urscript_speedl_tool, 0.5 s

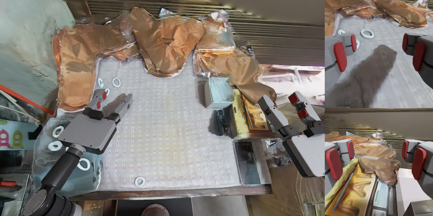R 450 474 232, -15 19 97, 99 3 15, 106. L -168 589 282, 24 41 88, 97 -8 -23, 106. Camera 623, 5 93 36, 100 -5 0

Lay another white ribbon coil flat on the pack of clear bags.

speedl(in_tool([0.000, 0.000, 0.000, 0.00, 0.00, 0.00]), a=5) # right
rq_move(1) # right
speedl(in_tool([0.049, -0.060, -0.011, -0.01, 0.10, 0.13]), a=5) # left
rq_move(0) # left
